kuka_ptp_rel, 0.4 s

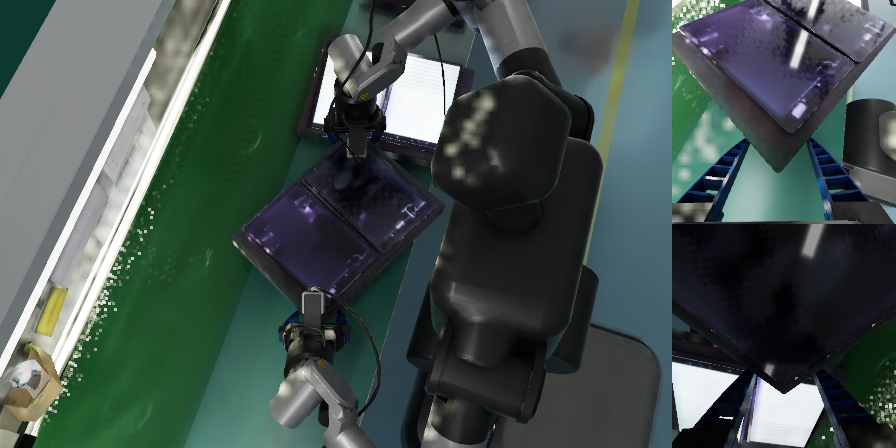R joints -55 -74 72 -100 103 -62 23, 330 -320 82, -2 3 -100, 95 32 -1, 74. L joints -3 44 -21 -113 -109 -60 -39, 281 98 86, 14 -67 -73, -95 -29 8, 79. Camera 128 462 1561, 11 -36 -93, -95 -30 0

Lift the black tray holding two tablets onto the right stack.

R: PTP_REL {A1 2.46, A2 -3.58, A3 -0.35, A4 -0.90, A5 -2.00, A6 2.51, A7 -0.18}
R: GRIP(67.8)
L: PTP_REL {A1 -4.61, A2 -1.81, A3 -1.93, A4 3.34, A5 0.62, A6 -1.88, A7 1.40}
L: GRIP(73.4)
